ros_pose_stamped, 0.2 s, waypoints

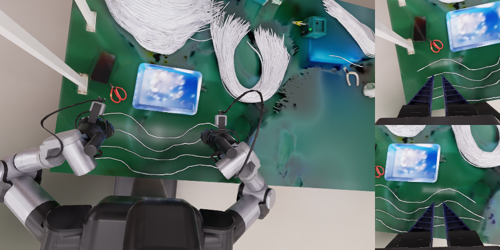R 331 -248 216, 40 8 -91, 9 -99 -5, 22. L 323 203 216, 41 -6 -91, -17 -99 -1, 23. Camera 298 32 1126, 5 -19 -98, 10 -98 20
right_pose: {position: {x: 0.3311, y: -0.2478, z: 0.2158}, orientation: {x: -0.977, y: -0.038, z: -0.207, w: 0.034}}
right_gripper: {position: 0.0222}
left_pose: {position: {x: 0.3231, y: 0.2032, z: 0.2159}, orientation: {x: 0.974, y: -0.084, z: 0.211, w: 0.012}}
left_gripper: {position: 0.0226}

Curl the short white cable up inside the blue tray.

right_pose: {position: {x: 0.3159, y: -0.2578, z: 0.2167}, orientation: {x: -0.985, y: -0.030, z: -0.166, w: 0.027}}
right_gripper: {position: 0.0217}
left_pose: {position: {x: 0.3050, y: 0.2008, z: 0.2167}, orientation: {x: 0.981, y: -0.089, z: 0.170, w: 0.007}}
left_gripper: {position: 0.0217}
